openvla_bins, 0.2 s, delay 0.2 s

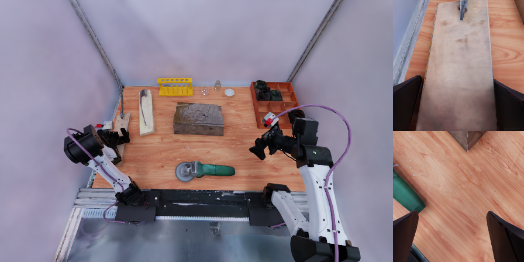R 262 48 706, -57 -21 80, 71 -61 35, 87. L -455 12 972, -9 -68 73, 100 -8 4, 87. Camera 857, -2 -51 -86

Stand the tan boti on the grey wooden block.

128 128 128 128 128 128 255 129 128 128 129 129 129 139
